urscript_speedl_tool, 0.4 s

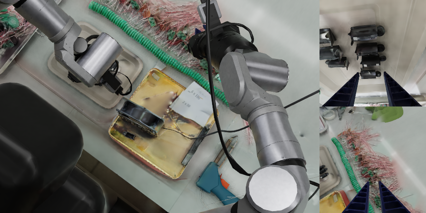R 103 978 371, -29 71 64, 91 1 41, 20. L -230 1178 337, -26 94 21, -63 0 -77, 47. Camera 1197, 0 98 17, 100 0 0

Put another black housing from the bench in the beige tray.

speedl(in_tool([0.000, 0.000, 0.000, 0.00, 0.00, 0.00]), a=5) # right
rq_move(208) # right
speedl(in_tool([-0.003, -0.001, 0.000, -0.01, 0.01, -0.01]), a=5) # left
rq_move(179) # left
